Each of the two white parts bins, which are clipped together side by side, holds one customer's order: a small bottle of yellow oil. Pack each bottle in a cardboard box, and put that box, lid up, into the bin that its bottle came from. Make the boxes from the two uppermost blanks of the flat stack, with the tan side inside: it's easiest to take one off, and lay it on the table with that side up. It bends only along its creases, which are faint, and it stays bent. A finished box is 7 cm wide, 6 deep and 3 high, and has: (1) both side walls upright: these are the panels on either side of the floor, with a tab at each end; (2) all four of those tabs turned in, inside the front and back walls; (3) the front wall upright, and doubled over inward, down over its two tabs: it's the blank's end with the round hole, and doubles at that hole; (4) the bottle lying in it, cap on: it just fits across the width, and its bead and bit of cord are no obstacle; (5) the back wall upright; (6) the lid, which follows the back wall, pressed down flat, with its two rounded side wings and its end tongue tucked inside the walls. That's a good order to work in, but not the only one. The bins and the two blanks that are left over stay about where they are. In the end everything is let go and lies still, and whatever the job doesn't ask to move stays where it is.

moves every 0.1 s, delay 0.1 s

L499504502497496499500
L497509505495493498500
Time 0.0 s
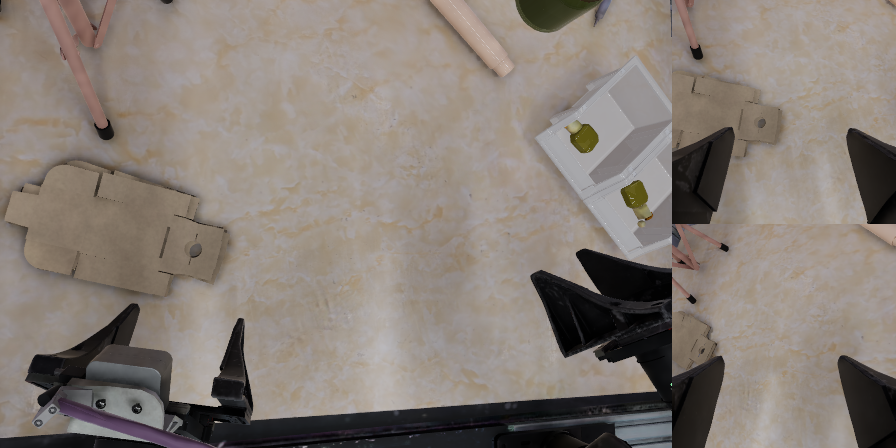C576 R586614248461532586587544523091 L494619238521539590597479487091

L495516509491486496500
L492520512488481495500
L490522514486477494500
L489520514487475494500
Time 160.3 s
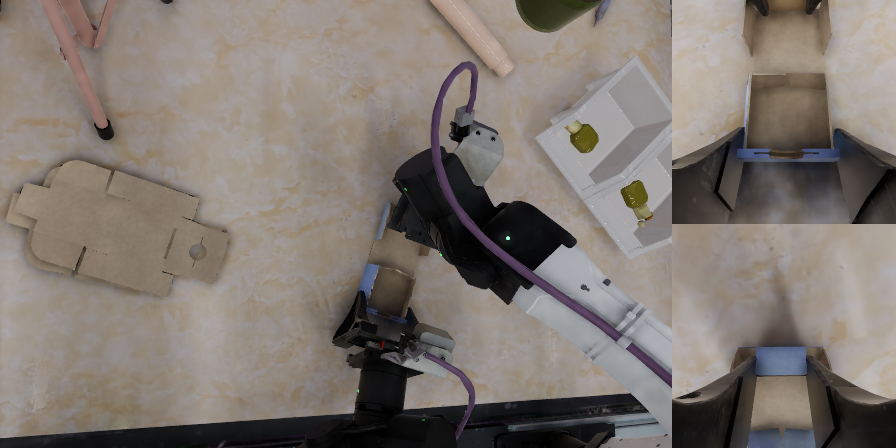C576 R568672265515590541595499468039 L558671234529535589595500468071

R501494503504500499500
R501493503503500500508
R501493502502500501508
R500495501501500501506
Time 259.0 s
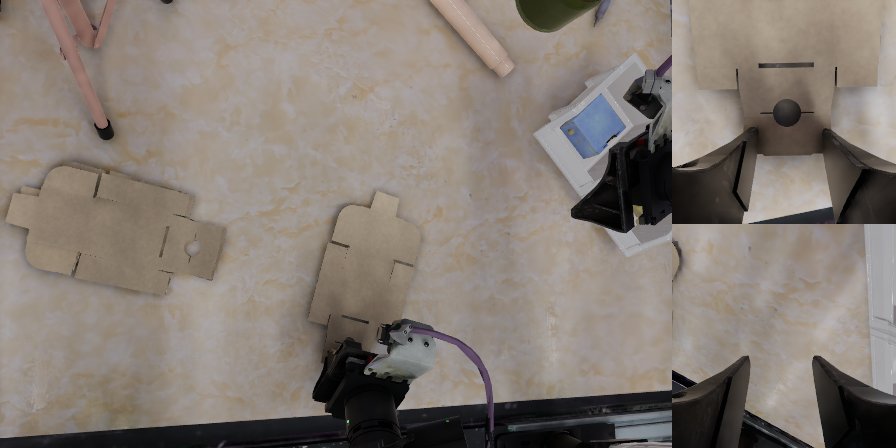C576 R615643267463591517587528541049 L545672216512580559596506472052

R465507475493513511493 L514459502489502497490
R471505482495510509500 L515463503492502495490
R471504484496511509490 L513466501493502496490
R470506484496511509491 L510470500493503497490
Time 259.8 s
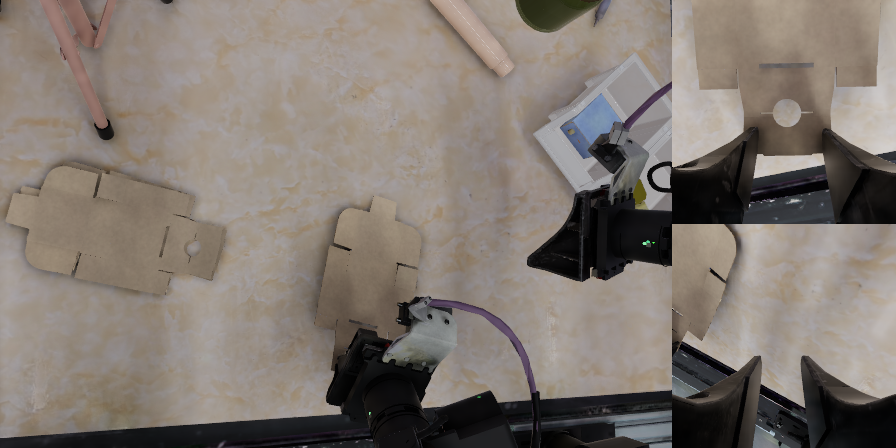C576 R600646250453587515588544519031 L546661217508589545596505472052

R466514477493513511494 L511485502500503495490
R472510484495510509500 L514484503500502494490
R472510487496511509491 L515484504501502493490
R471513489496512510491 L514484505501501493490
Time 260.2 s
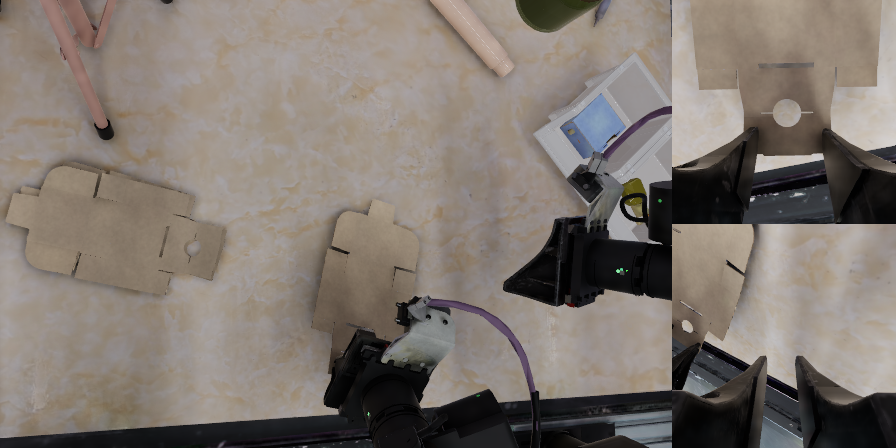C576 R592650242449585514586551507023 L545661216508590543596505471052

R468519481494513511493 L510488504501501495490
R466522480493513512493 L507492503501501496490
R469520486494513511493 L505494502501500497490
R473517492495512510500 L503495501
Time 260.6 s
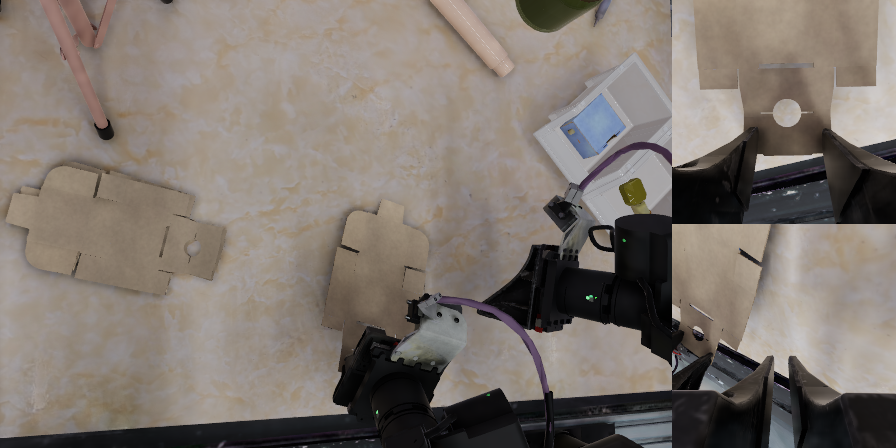C576 R585656233444582514582557495011 L547659217511590543595503470052

R477515497496511509500 L503496501
R480513501498509508500 L503496501
R483511502499508507500 L502497501
R485510502499506506500 L502498501
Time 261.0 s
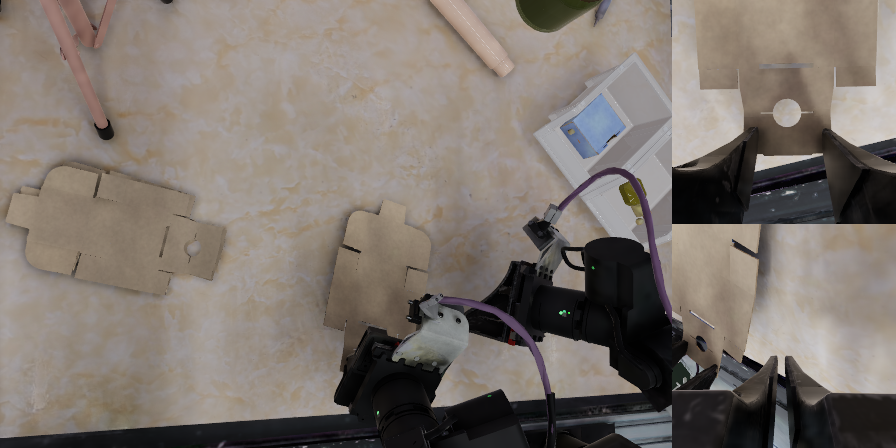C576 R580662228440579515577562483008 L548658217512589543595502470052

R488506503500504505500
R490505503500503505493
R490505502500503504493
R491507500499503504500
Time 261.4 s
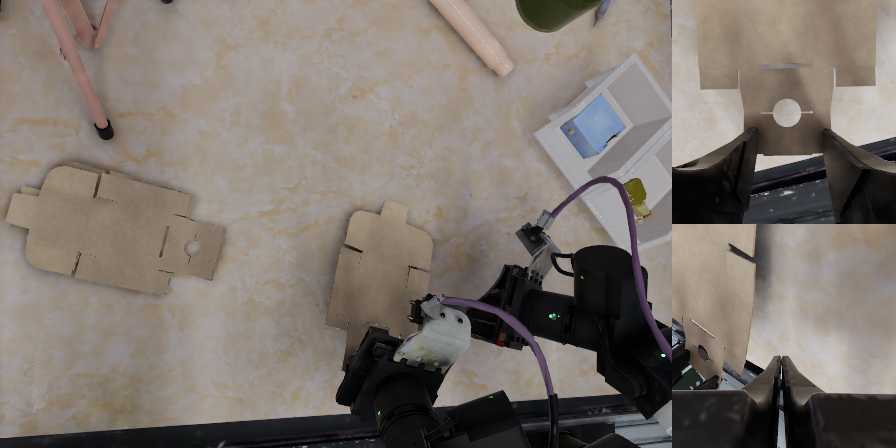C576 R578665228438576518573564479000 L548657217513589543595501470052

R490507499499502503500
R491507500499502503500
R492505501
R494504503
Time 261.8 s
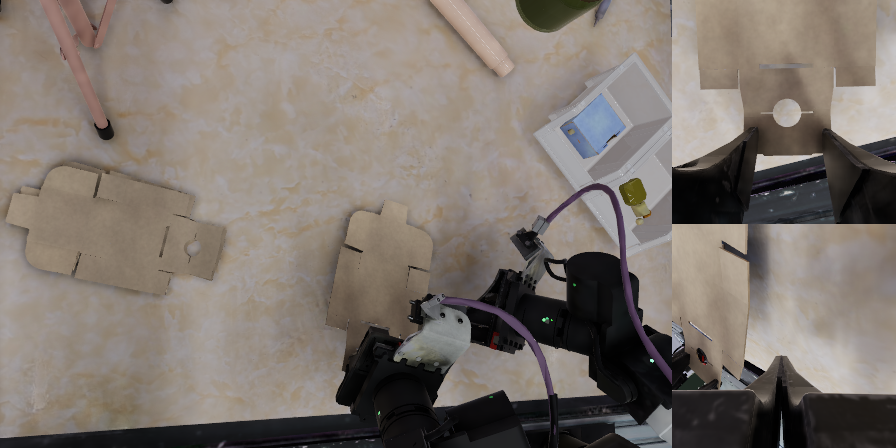C576 R576666226437576518572565476000 L548657217513589543595501470052

R495503503
R495503502
R496503501
R496504501
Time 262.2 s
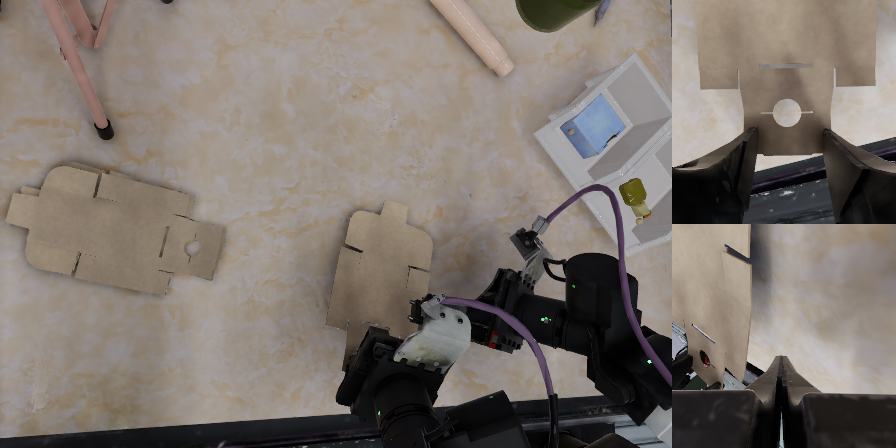C576 R576666227437575519571566476000 L548657217513589543595501470052

R497504500
R498504500
R499503499
hold
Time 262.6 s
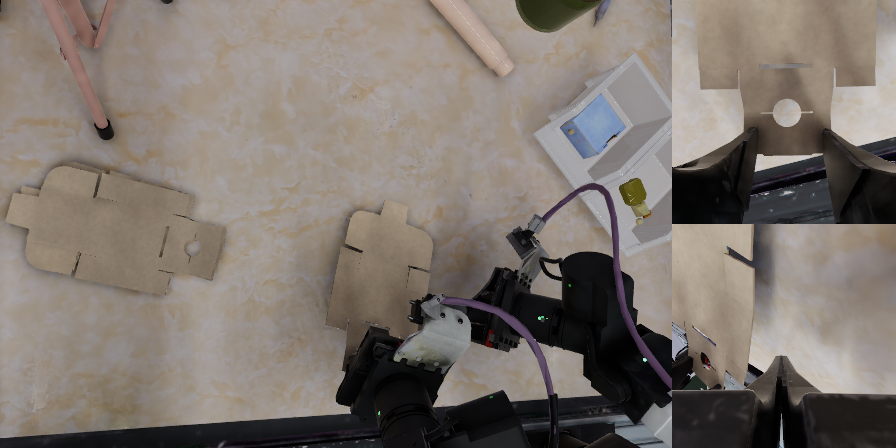C576 R575667227436575519571567476000 L548657217513589543595501470052

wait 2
R495500501
R489500502500499500500
R482500505500498500500
R477498510
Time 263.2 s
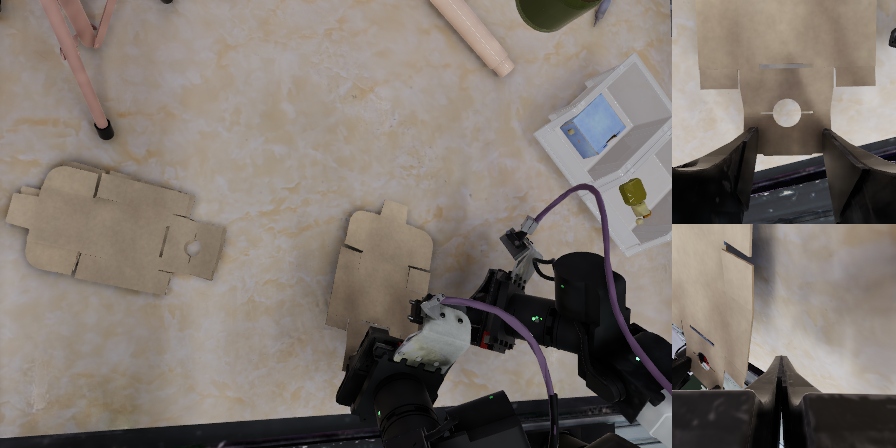C576 R573668226436575516571566476000 L548657217513589543595501470052

R481495514
R487491518504501500500
R493488519505503500500
R496487518505502500500
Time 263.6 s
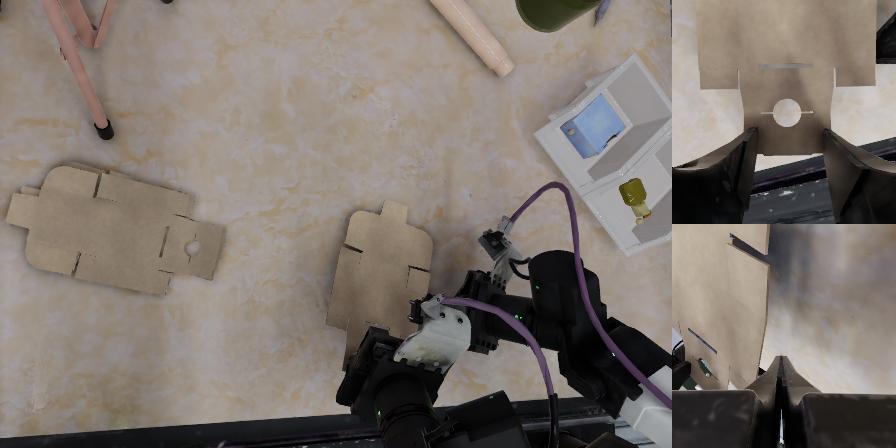C576 R568669225435575512572566477000 L548657217513589543595501470052

R495483518504502499500
R494478518504502499500
R492477518503502499500
R491478516503502499500
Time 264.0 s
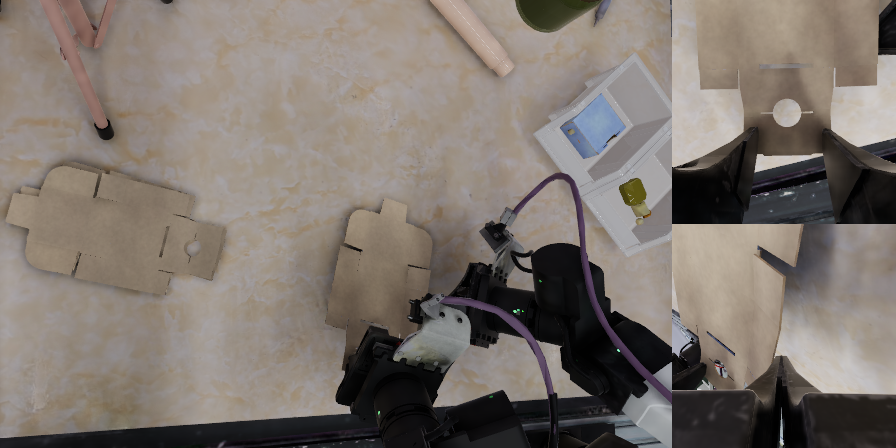C576 R566665228435574514571567477000 L548657217513589544596501470052

R492483513502502498500
R493487512
R494490511
R497493510
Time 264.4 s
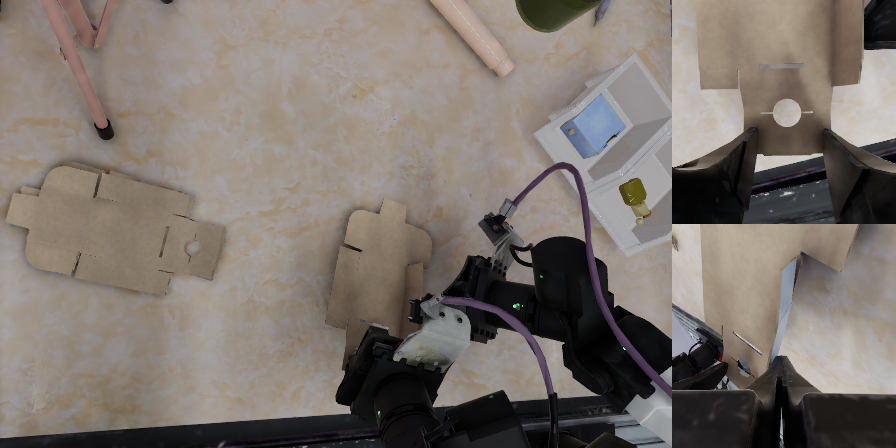C576 R564662230434574515571567478000 L548657217513589544596501470052

R498493509
R499493509
R500493509
R500493509
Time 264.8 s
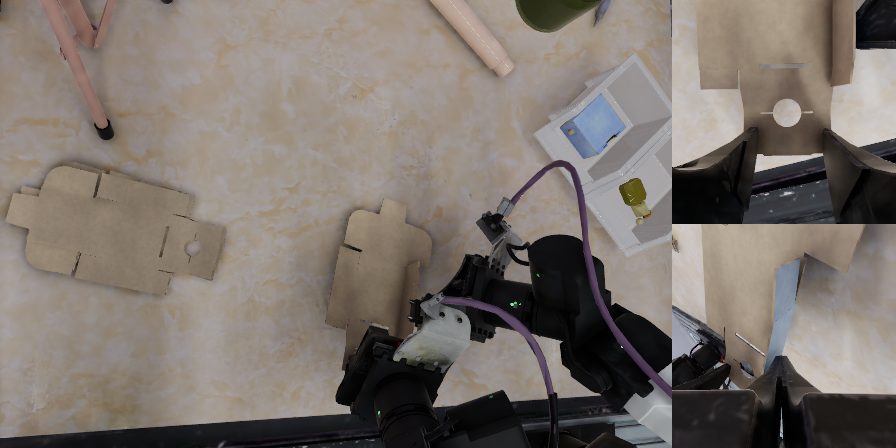C576 R563661230435574514571567477000 L548657217513589544596501470052

R500493509
R500494508
R500497505
R501499502
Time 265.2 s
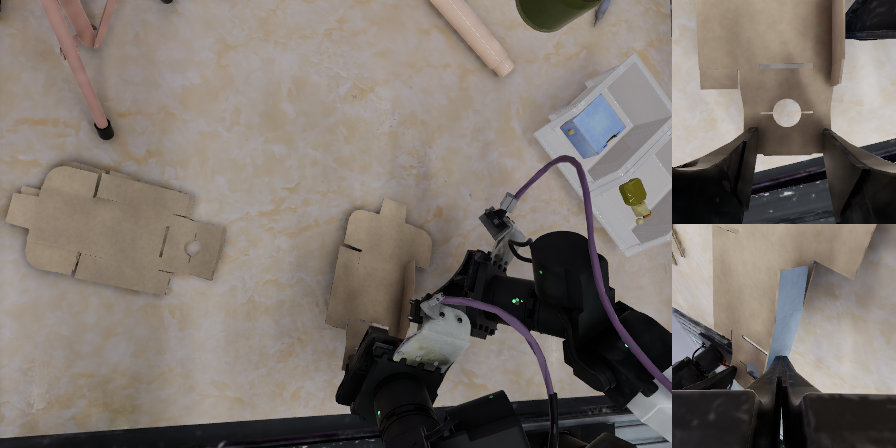C576 R563660232436575516571566478000 L548657217513589544596501470052

hold
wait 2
R505502500
R511504501
R522508502
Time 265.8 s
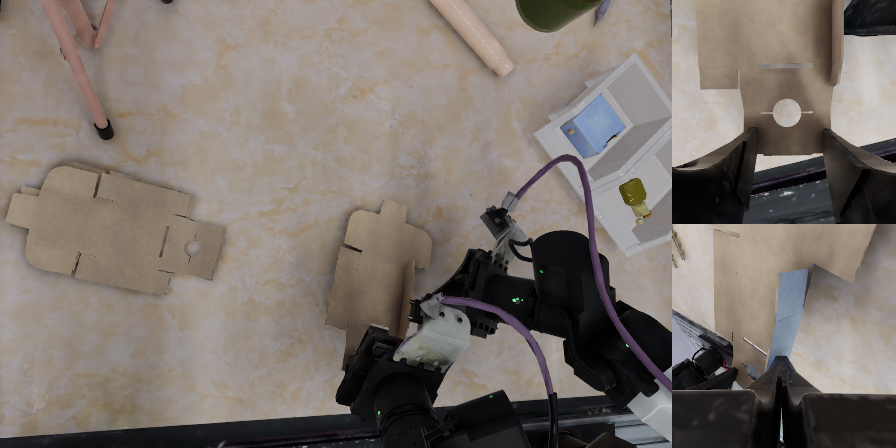C576 R563660233436575517572566477000 L548657217513589543596501470052

R532512503500498501500
R533517505498497497500
R528522504496495494500
R521527509494494488500
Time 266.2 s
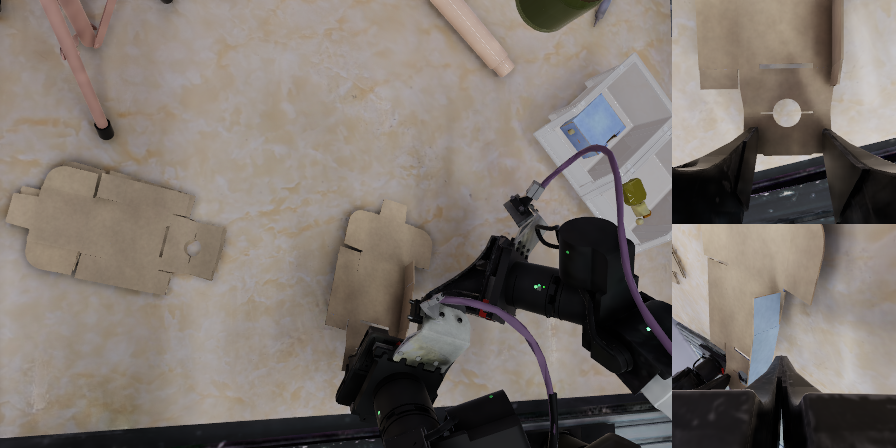C576 R571662237438576520572565476000 L548657217513589543596501470052

R518525520494495484500
R513521527497496486500
R511520526498497488500
R504517515498498492500
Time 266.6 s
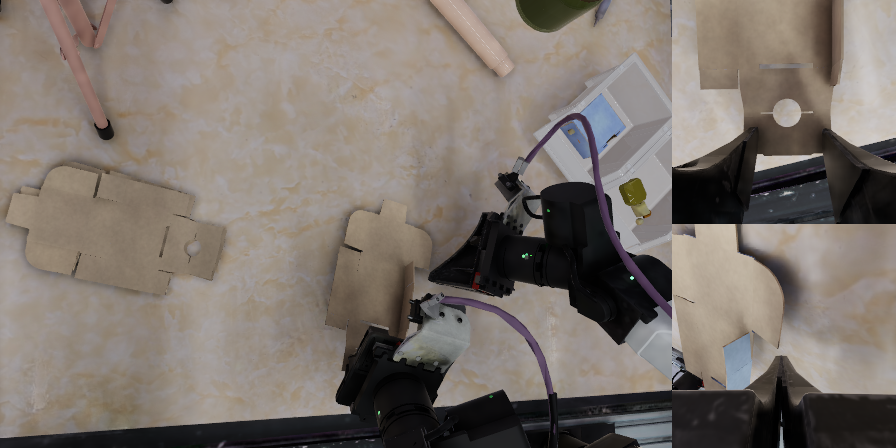C576 R574668245447584514580555475000 L548657217513589543596501470052

R496512508498499495500
R491503504499499497500
R488497503
R485495503
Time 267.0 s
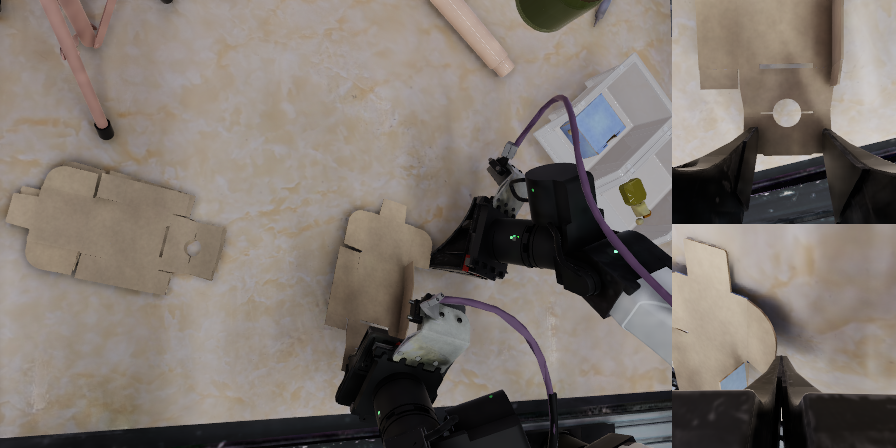C576 R573671249452587512583550476000 L548657217513589543596501470052

R484495504
R489499501
R495502498
R503504495497501500500
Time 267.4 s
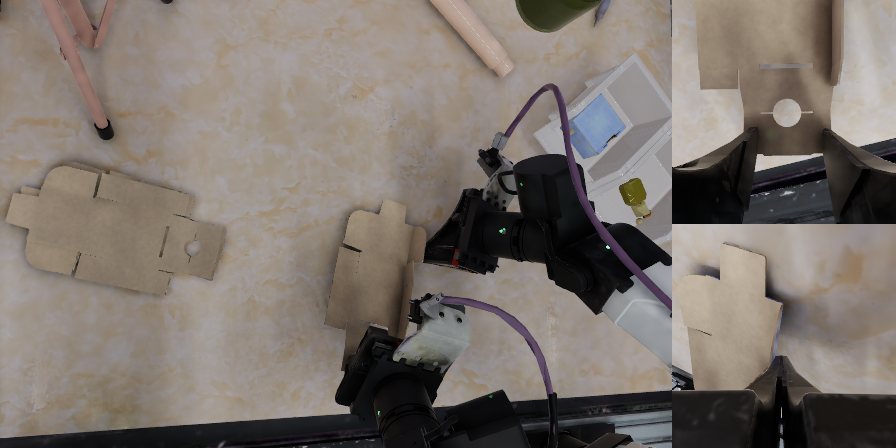C576 R569669251451586513583550477000 L548657217512589543596501470052

R507504494
R511504493
R515504491
R514504490
R512504489
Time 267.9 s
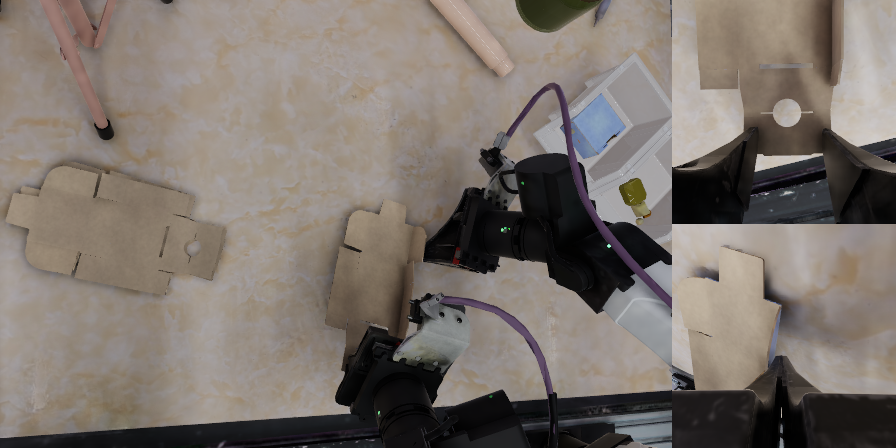C576 R570669251452587513583550476000 L548657217513589543596501470052

R508497489
R507491491
R504489493
R499487497
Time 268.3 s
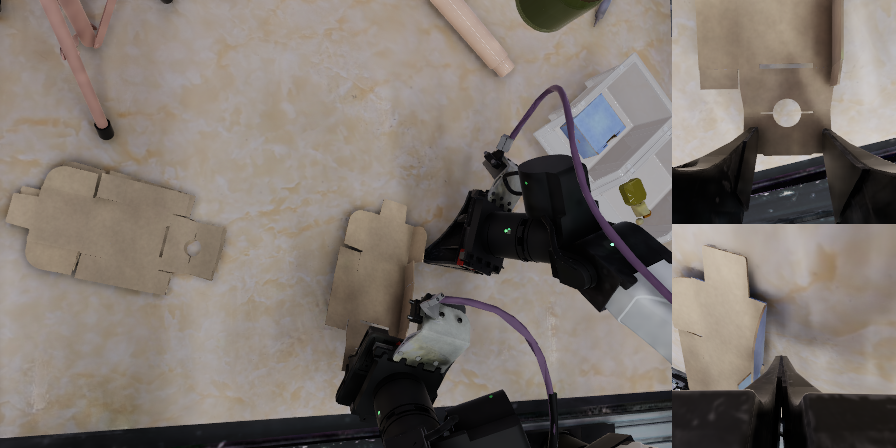C576 R572670250453588511584548474000 L548657217513589543596501470052

R495486501
R492486502502498502500
R491489501
R491492499
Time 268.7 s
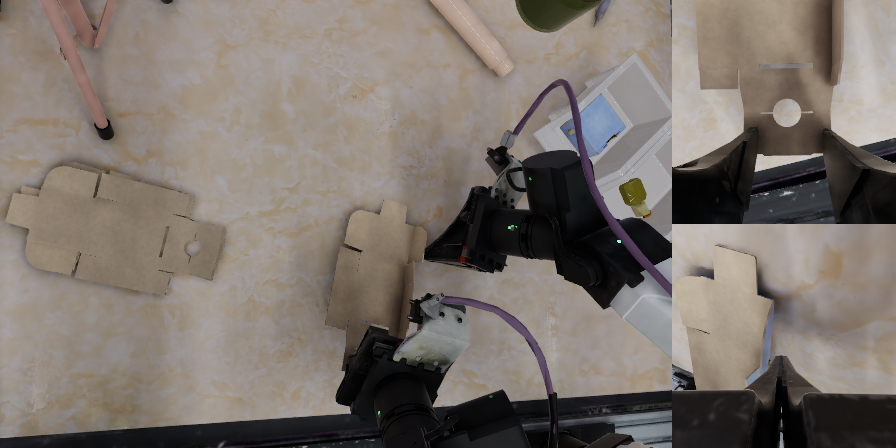C576 R571668251453587512583549475000 L548657217513589543596501470052

R490494499
R490495499
R493497499
R496499498
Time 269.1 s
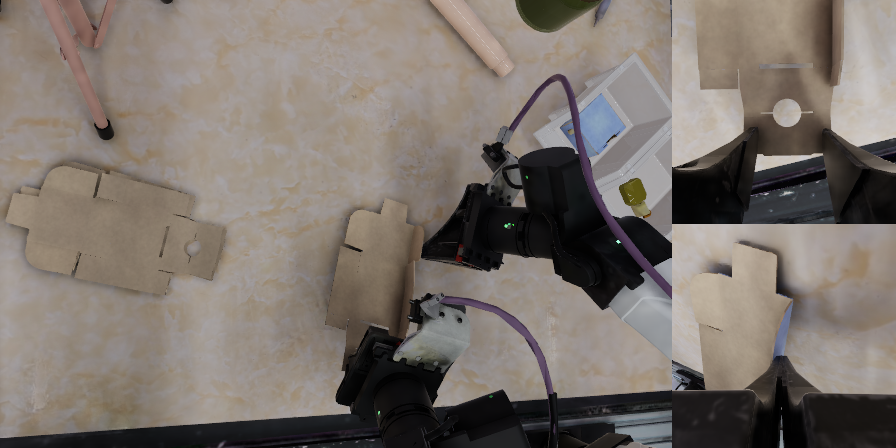C576 R569666252452587513583550476000 L548657217513589543596501470052

R499501497
R499502497
R499502497
R499502497
R499502497
R500502498
R500502498
